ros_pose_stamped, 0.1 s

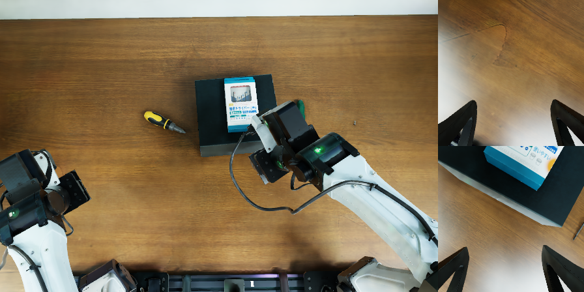R 276 -70 138, 32 24 -92, 55 -83 -3, 68. L 193 369 141, 34 21 -92, 53 -85 0, 69. Camera 23 36 903, 34 0 -94, -1 -100 0
right_pose: {position: {x: 0.2761, y: -0.0700, z: 0.1375}, orientation: {x: -0.938, y: -0.280, z: -0.190, w: 0.070}}
right_gripper: {position: 0.0683}
left_pose: {position: {x: 0.1928, y: 0.3691, z: 0.1413}, orientation: {x: -0.942, y: -0.268, z: -0.197, w: 0.056}}
left_gripper: {position: 0.0694}

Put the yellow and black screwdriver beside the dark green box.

right_pose: {position: {x: 0.2790, y: -0.0806, z: 0.1386}, orientation: {x: -0.942, y: -0.264, z: -0.198, w: 0.055}}
right_gripper: {position: 0.0687}
left_pose: {position: {x: 0.1927, y: 0.3690, z: 0.1412}, orientation: {x: -0.942, y: -0.267, z: -0.197, w: 0.055}}
left_gripper: {position: 0.0693}
